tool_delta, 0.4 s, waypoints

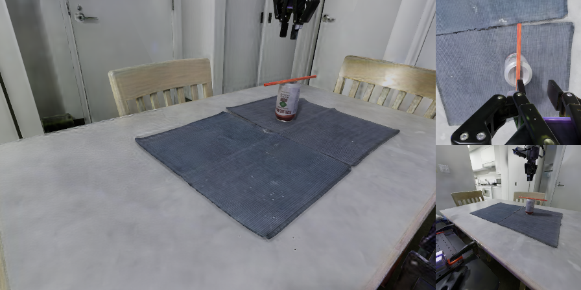R 197 70 788, -3 100 1, -57 -2 82, 36. Camera 330, 2 48 88, 100 -4 0

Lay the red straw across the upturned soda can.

R495491497503497501499
